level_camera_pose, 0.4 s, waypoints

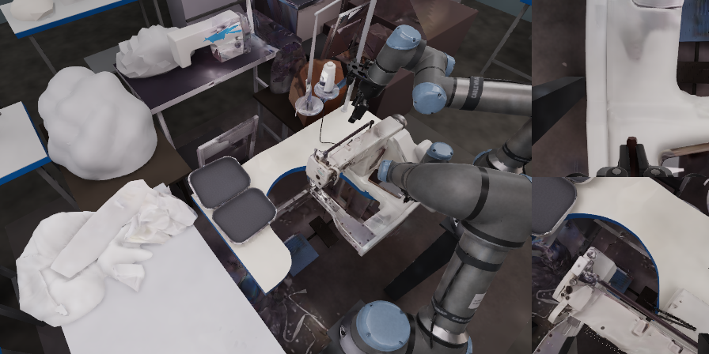R 300 753 812, -25 97 7, 30 1 95, 87. L 584 1102 669, 0 100 0, -62 0 79, 8. Camera 1201, -1 81 58, 100 1 0
R575688453475597507530501595087 L646775417500600500438500579008

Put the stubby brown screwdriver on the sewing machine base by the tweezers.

L648776417500600500438500578000
